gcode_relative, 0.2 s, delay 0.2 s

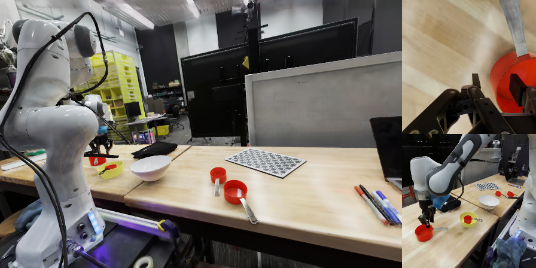R 429 385 52, -4 4 -100, -49 87 5, 42. Camera -275 -558 339, 90 38 -23, 36 -92 -13

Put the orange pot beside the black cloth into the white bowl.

G91 G1 X0.0 Y0.0 Z0.0 A-0.3 B-0.2 C-0.4 S1.8
